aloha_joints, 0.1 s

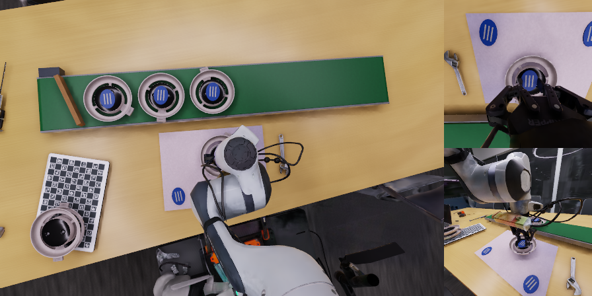R joints 0 4 10 -141 -2 145 11, 469 83 49, -1 -1 -100, 1 100 -1, 44. Camera 459 171 893, 5 -10 -99, -8 -99 9
[-0.006, 0.066, 0.179, -2.469, -0.032, 2.537, 0.195, 0.51]

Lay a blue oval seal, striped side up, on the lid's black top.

[-0.002, 0.083, 0.184, -2.447, -0.032, 2.539, 0.186, 0.05]
